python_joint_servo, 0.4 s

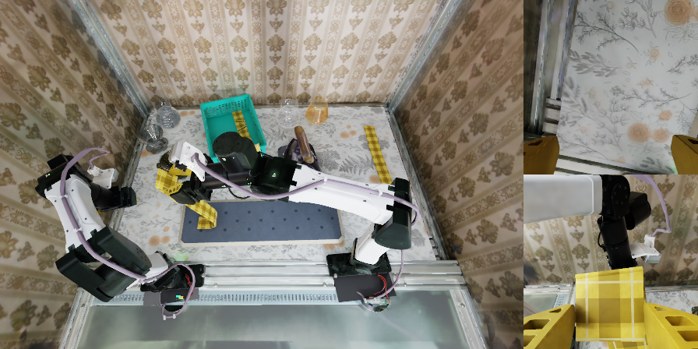R joints 66 96 93 -10 -18 -2, 151 198 371, 7 98 -21, 100 -8 -3, 44. L joints 35 76 68 -72 6 28, 203 445 157, 19 3 -98, 18 -98 1, 70. Camera -124 1 852, 50 -1 -87, -7 -100 -3
right.servo_j([1.146, 1.669, 1.618, -0.168, -0.311, -0.037])
right.gripper.move(0.044)
left.servo_j([0.616, 1.318, 1.190, -1.264, 0.098, 0.486])
left.gripper.move(0.070)

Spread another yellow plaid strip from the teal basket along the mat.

right.servo_j([1.078, 1.485, 1.429, -0.292, -0.376, -0.124])
right.gripper.move(0.041)
left.gripper.move(0.071)
